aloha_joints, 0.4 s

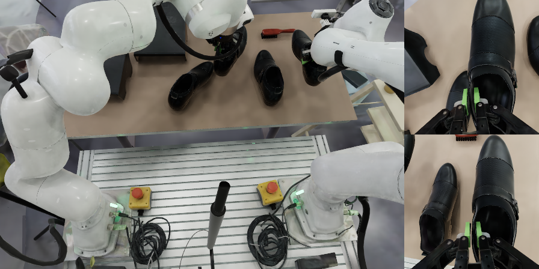R joints 8 -29 -11 -157 8 148 -9, 442 -400 144, 32 15 -93, 12 -99 -12, 7. L joints -27 26 -24 -91 31 121 -39, 527 -81 144, 30 4 -95, -35 -92 -15, 7. Camera -212 27 933, 43 -2 -90, -7 -100 -1
[-0.466, 0.446, -0.427, -1.583, 0.534, 2.109, -0.687, 0.09, 0.146, -0.514, -0.189, -2.745, 0.138, 2.579, -0.164, 0.08]

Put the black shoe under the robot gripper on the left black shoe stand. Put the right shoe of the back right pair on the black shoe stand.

[-0.464, 0.443, -0.428, -1.583, 0.531, 2.107, -0.683, 0.00, 0.142, -0.520, -0.186, -2.741, 0.132, 2.571, -0.159, 0.00]
